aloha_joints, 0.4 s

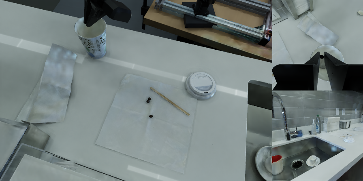R joints -52 121 130 -61 1 1, 325 -425 146, 37 -50 -78, -81 -59 0, 7. Camera 720 -320 516, -46 3 -89, 3 100 2
[-0.912, 2.105, 2.269, -1.062, 0.017, 0.025, 0.09]

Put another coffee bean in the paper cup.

[-0.928, 2.158, 2.290, -1.082, 0.008, 0.017, 0.06]
